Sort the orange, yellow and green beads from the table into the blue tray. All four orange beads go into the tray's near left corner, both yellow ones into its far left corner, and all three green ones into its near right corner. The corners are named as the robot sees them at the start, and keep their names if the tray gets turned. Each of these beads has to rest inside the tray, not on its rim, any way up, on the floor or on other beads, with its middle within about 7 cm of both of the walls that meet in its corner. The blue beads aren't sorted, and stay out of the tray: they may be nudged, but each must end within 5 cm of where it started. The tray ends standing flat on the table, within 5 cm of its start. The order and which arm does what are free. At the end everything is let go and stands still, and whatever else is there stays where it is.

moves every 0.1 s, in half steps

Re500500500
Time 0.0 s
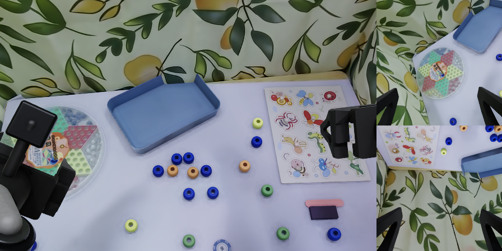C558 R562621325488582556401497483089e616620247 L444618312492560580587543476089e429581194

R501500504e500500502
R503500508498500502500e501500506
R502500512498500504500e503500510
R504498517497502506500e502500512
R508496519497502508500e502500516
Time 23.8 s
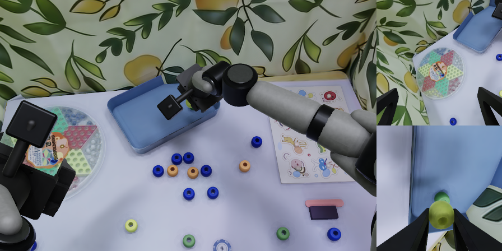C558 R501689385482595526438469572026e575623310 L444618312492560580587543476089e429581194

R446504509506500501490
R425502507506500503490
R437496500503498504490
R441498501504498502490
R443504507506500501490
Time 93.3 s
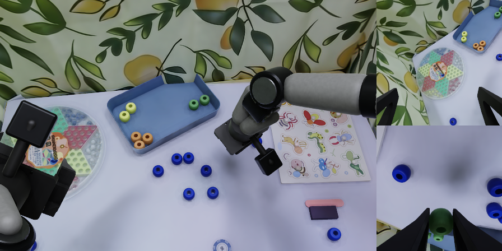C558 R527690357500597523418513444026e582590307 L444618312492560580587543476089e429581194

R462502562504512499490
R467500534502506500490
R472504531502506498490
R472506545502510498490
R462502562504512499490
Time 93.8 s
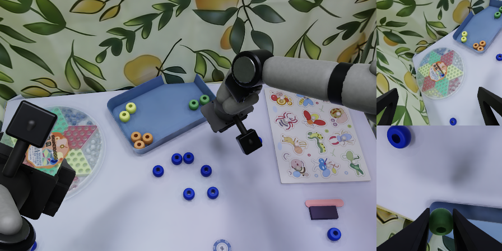C558 R522690370503596527414516452026e574594312 L444618312492560580587543476089e429581194

R465500534
R468508532502504500490
R468514546502508498490
R464512560504512499490
R462506529
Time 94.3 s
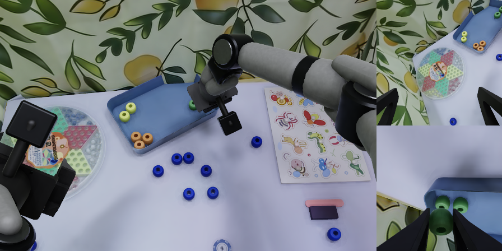C558 R514690385507595531410519462026e559600316 L444618312492560580587543476089e429581194

R470528514500502500490
R482544516502504500490
R488550515500506500490
R479540509500504502490
R477522505e478522499
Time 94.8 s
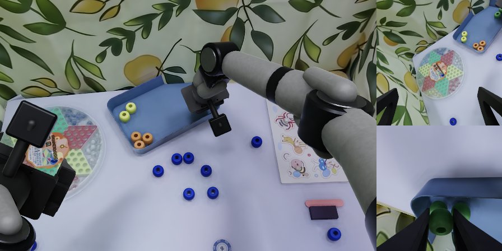C558 R511699389509594532408520466026e550607317 L444618312492560580587543476089e429581194

R484518500e490518499
R495522495
R497524494
R495518495
R492514499
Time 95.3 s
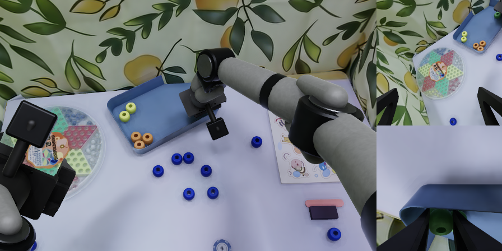C558 R511703389509594531408520466026e547610317 L444618312492560580587543476089e429581194

R492512501
R492512499
R492510499
R494506501
R494502501
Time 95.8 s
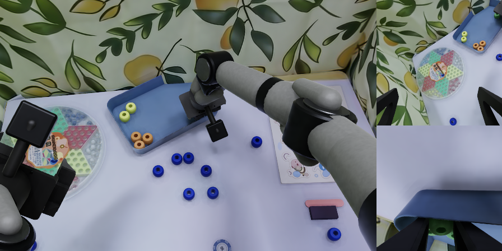C558 R511705389509595531408520466026e546611317 L444618312492560580587543476089e429581194

R494502499
R494500499
R496502499502500502514
R494500501502498502509
R500502500500500500508
hold
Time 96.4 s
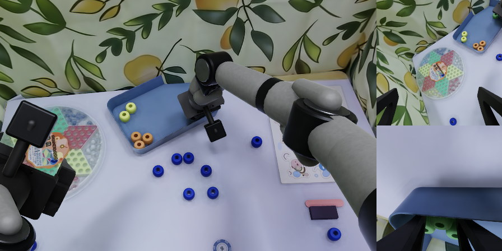C558 R509705389508594532408519465034e546611317 L444618312492560580587543476089e429581194

hold
hold
hold
R499484494
R497466490
R499454490
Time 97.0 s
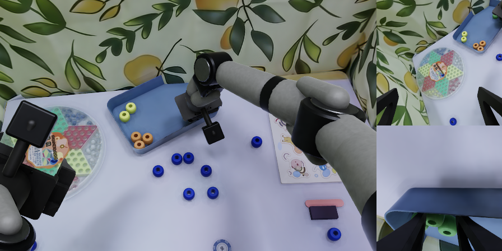C558 R507702386507595531408518464034e550610317 L444618312492560580587543476089e429581194

R508448497
R499444476500502500500
R487436458498504502500
R476450451496506501506
R474470450496506501506
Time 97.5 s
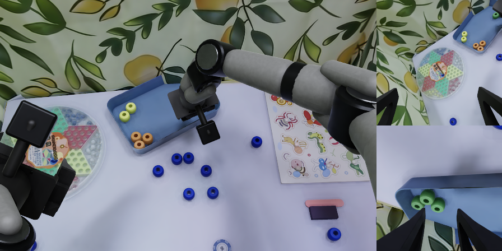C558 R503690377506596529407516466037e559602317 L444618312492560580587543476089e429581194

R469486444496506501500
R481494461
R480494463498504502500
R475496455498506502500
R464498437494506501500
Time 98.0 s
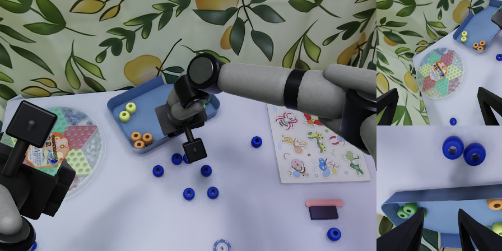C558 R496689364506597525406513469038e563601316 L444618312492560580587543476089e429581194

R473498460
R475498461498504502500
R468500448496504501500
R458500430494504503500
R471500458
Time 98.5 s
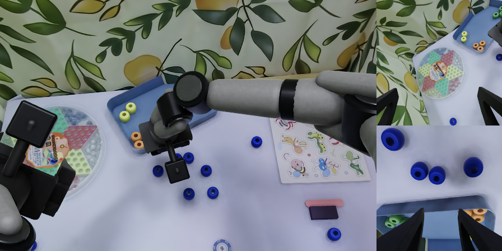C558 R489689353505597522405511472038e563602315 L444618312492560580587543476089e429581194

R471500456496502501500
R468500448494506499500
R460502430492504501500
R468500450494502501500e494520499
R470500454496502501500e494520499
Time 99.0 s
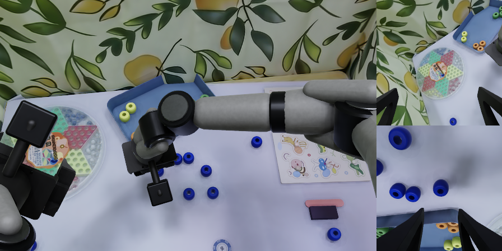C558 R481689340504598517404509474038e561605316 L444618312492560580587543476089e429581194

R464500447496506501500
R458498434494504503500
R468500448494502501500
R472502452494504501500
R467500445494506501500
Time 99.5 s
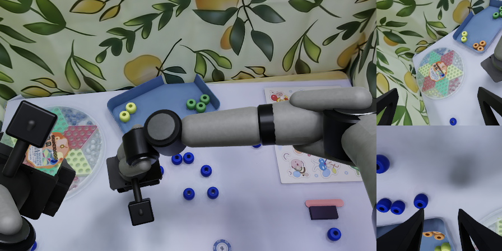C558 R473689328503599514402506479038e558609315 L444618312492560580587543476089e429581194

R459500428492502501500
R466498447
R470498452496502501500
R467500443494506501500e468498500
R459502428492504501500e458498499
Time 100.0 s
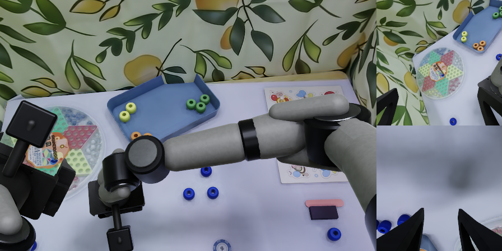C558 R465690314503600508402505481038e552612315 L444618312492560580587543476089e429581194

R466496453
R467494460498504502500
R466500447496506501500
R459502428492504501500
R470500450494502501500e464496495
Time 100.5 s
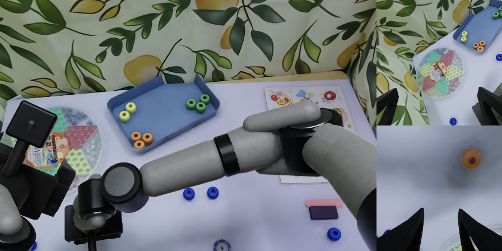C558 R457689303501600506401502484038e544614314 L444618312492560580587543476089e429581194

R473508456496502499500e462494495
R473518462498504500500
R469518458496504501500
R473514458494502503500
R481510473
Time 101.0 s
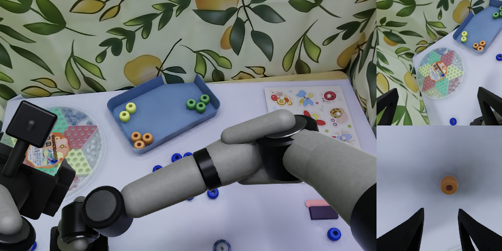C558 R451693293502600502401502486038e536617312 L444618312492560580587543476089e429581194

R490516485e482496496
R491518493e484494496
R494516497500502500500
R494512497
R497514494
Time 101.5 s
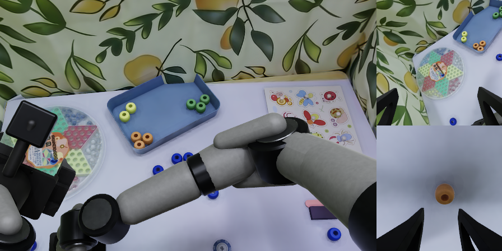C558 R450697290501600501401502487038e534617311 L444618312492560580587543476089e429581194

R497512496498502502500
R494512497
R496512498
R496508498
R496502498
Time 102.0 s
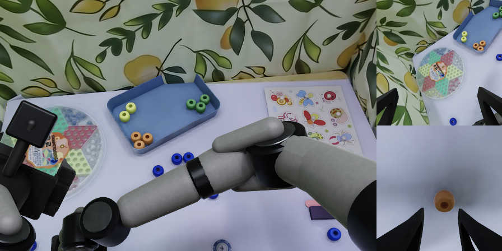C558 R449700290501600500401501487039e533619311 L444618312492560580587543476089e429581194

R496500499
R496500499
hold
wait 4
R498506500
R498510502
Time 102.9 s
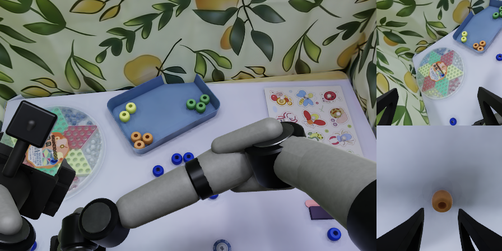C558 R449700290501600500401501488039e533619311 L444618312492560580587543476089e429581194

R498512500
R498510500
R496510498
R498510498
R499512496
